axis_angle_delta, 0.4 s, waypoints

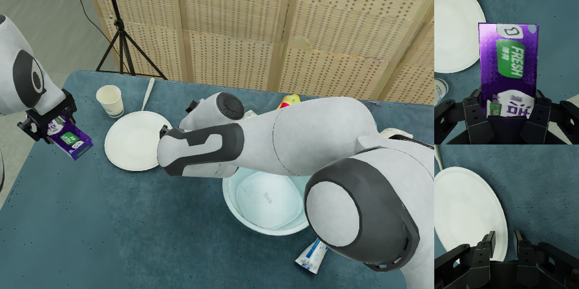R 571 233 28, 13 51 -85, -22 -82 -53, 27. L 521 500 146, 0 0 -100, -86 50 0, 58. Camera 90 34 847, 53 7 -84, 13 -99 0

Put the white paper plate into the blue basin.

right position: 0.4 0.5 -0.3; rotation: 0.23 -0.91 -0.33 0.4; gripper: 2.7
left position: 0.0 0.0 0.0; gripper: 1.8
